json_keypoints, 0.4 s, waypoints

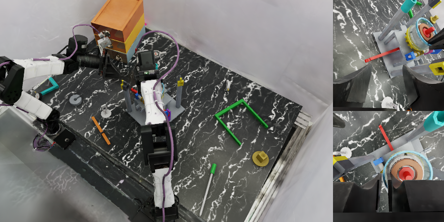R 324 55 180, 34 53 -78, 79 -60 -7, 12. L 333 204 160, 66 -68 -33, -49 -72 50, 61. Camera -167 -423 1105, 42 31 -85, 60 -80 1
{"right": {"points": [283.8, -8.8, 273.2, 311.5, 64.6, 180.9, 337.0, 45.1, 178.7]}, "left": {"points": [254.7, 285.1, 199.6, 313.7, 174.9, 180.0, 353.2, 232.6, 140.0]}}

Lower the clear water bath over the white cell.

{"right": {"points": [281.8, -15.1, 293.2, 310.5, 57.7, 201.0, 334.7, 39.4, 199.1]}, "left": {"points": [254.5, 285.1, 199.6, 313.7, 175.1, 179.8, 352.9, 232.2, 140.3]}}
